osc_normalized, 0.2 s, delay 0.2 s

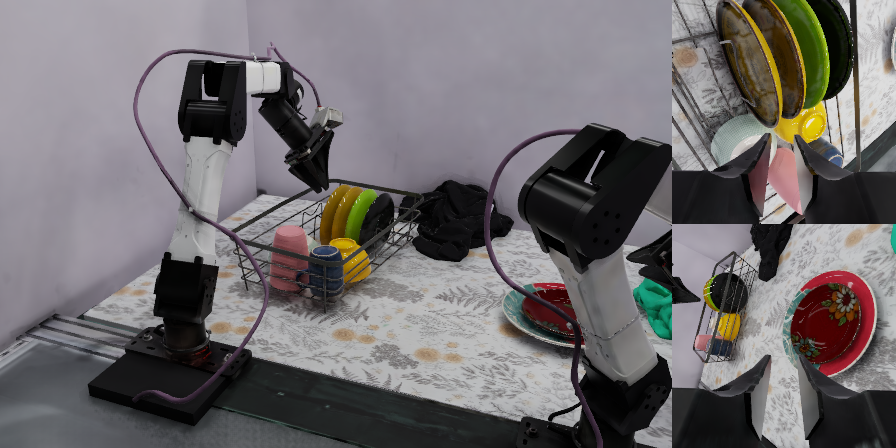R 253 -338 181, 83 49 -26, 15 -65 -75, 26. L 430 255 169, 27 -57 -77, -35 -81 48, 22. Camera -684 -224 579, 86 35 -38, 37 -93 0

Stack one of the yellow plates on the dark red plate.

[0.000, 0.000, 0.000, 0.000, 0.000, 0.000, 0.42, 0.019, -0.019, -0.057, -0.002, 0.003, 0.007, 0.51]
